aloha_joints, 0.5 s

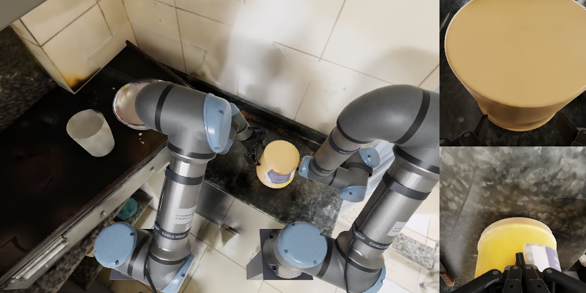R joints -113 -124 -141 -5 125 90, 353 -378 106, 22 53 -82, -92 39 0, 0. L joints -111 -134 -110 -28 55 92, 420 -220 94, -23 -52 -82, -92 39 1, 88. Camera -109 -37 1134, 49 1 -87, 0 -100 -1
[-1.941, -2.340, -1.916, -0.486, 0.965, 1.605, 1.00, -1.971, -2.164, -2.454, -0.089, 2.181, 1.568, 0.00]

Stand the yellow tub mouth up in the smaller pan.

[-1.923, -2.258, -1.928, -0.568, 0.946, 1.628, 1.00, -1.957, -2.044, -2.461, -0.195, 2.206, 1.586, 0.00]
